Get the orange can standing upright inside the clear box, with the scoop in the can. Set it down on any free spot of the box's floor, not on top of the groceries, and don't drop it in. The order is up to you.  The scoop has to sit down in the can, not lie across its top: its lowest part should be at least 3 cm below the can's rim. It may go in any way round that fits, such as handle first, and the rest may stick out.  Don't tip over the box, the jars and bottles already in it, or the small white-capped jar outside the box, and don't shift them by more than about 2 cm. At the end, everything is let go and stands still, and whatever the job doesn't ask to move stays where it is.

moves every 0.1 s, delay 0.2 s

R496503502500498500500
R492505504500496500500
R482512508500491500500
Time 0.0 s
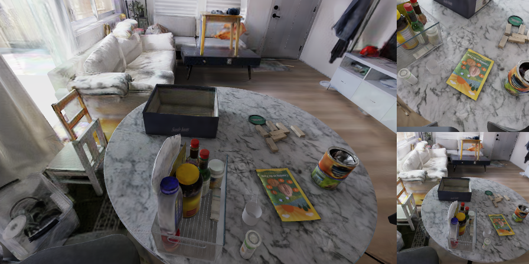C539 R597573294455568558577497564073

R474519511500486500500
R463529515499477500495
R456535516499469500495
R453537516499463500494
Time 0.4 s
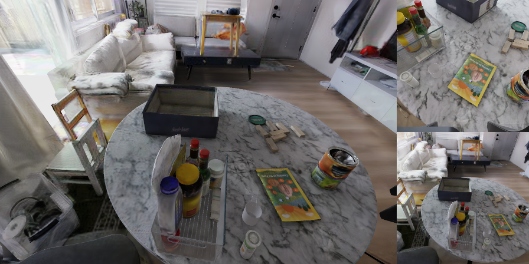C539 R592575297449566555572497570071

R451535516500459501500
R453529517501458502500
R454524517502457504500
R456525515502456504500
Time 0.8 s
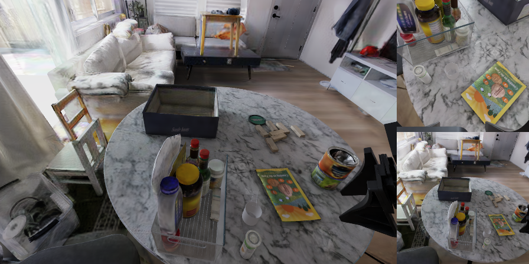C539 R578586303435569532543499590066

R458528513501456504500
R460534509499456502500
R463540504497457500500
R468542500495461499500
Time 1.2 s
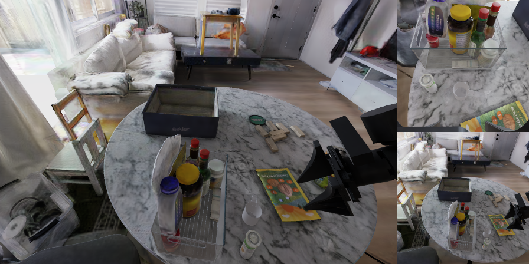C539 R562590312423564508504493600066

R472543495493466498500
R481539489492474497500
R487535485491480496500
R495528479491486495500
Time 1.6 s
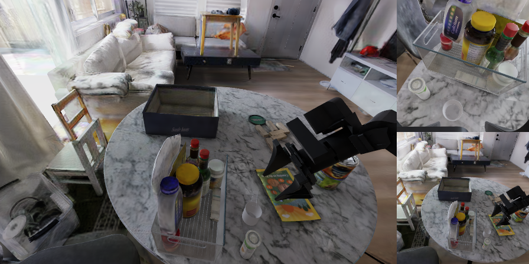C539 R550597320423562486473489596066

R499523479491490496500
R504521479491494496500
R504520482491496496500
R504520485491497496500
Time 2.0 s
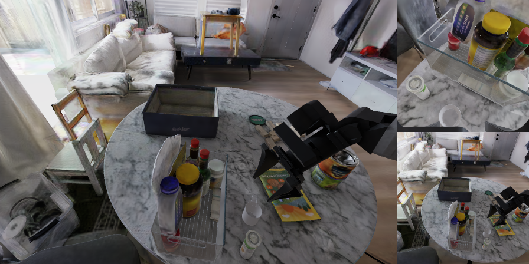C539 R548599319425563479464489593066

R504520485491497496500
R503519487492498496500
R502515491494498497500
R501507494497499498500
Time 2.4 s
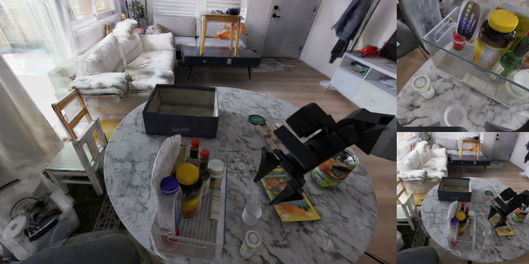C539 R549603317427563474462495593066

R500501497
R499497501
R499496502
R499497502
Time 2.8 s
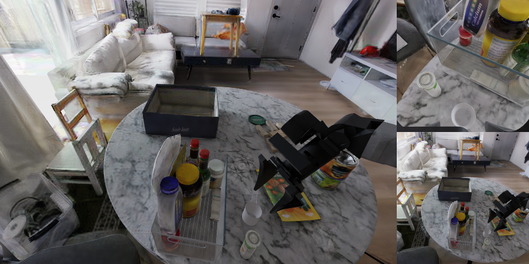C539 R549605315429564471461499592066

R499497502
R499497502
R499497502
R499497502
R499497502
R499497502
R499497502
R499497502
R500498502
R500499501
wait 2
R498504500
R495510499
R492519497
R489529494
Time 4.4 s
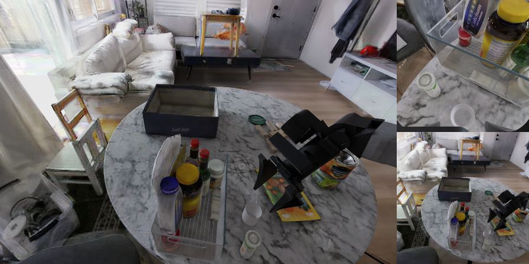C539 R548605315428563472461497592066

R489531493
R489528495
R491527499
R493528500
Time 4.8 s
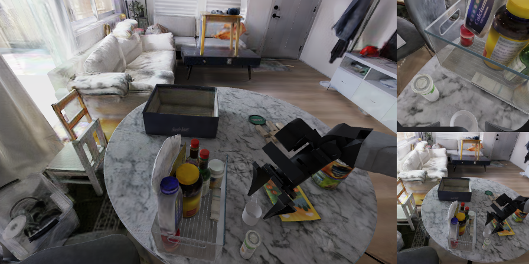C539 R545611313428563470459497591066

R497525500499502498500
R500523500498502497500
R503523499497502496500
R504523498497502496500
